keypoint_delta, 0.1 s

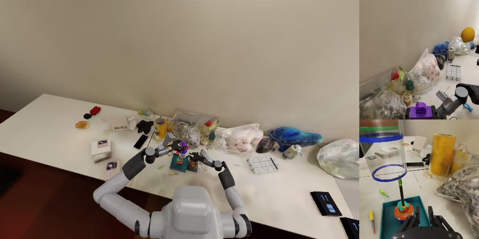R 113 1118 549, -84 26 48, 50 0 87, 16. L 44 858 505, 81 32 50, 52 1 -85, 44. Camera 1269, 2 76 65, 100 -2 0

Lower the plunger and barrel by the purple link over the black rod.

R499501500502501504498501496 L490504512486505529488506505
